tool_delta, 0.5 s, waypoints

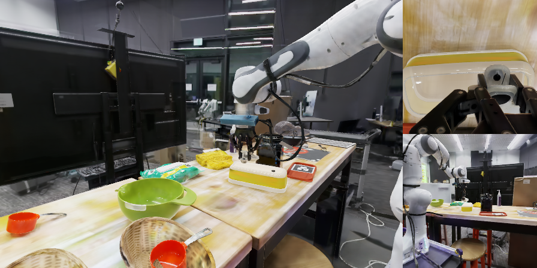R 177 247 831, 3 100 1, -83 2 55, 33. Camera 361, 0 18 98, 100 -1 0

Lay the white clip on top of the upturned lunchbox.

R470464508499503496467
